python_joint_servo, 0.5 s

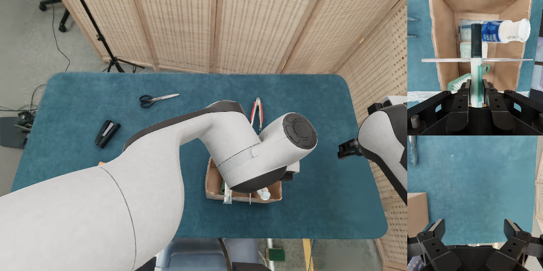R joints -9 -11 -15 -135 -4 124 -66, 430 -450 263, -1 0 -100, -1 -100 0, 85. L joints -9 14 -40 -119 17 122 -14, 383 -138 190, -1 15 -99, -100 0 1, 16. Camera 229 -33 852, 37 2 -93, 6 -100 0
right.servo_j([-0.160, -0.184, -0.266, -2.352, -0.069, 2.163, -1.156])
right.gripper.move(0.085)
left.servo_j([-0.163, 0.247, -0.698, -2.074, 0.300, 2.125, -0.242])
left.gripper.move(0.016)

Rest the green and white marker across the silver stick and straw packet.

left.servo_j([-0.161, 0.241, -0.700, -2.076, 0.295, 2.121, -0.237])
left.gripper.move(0.028)
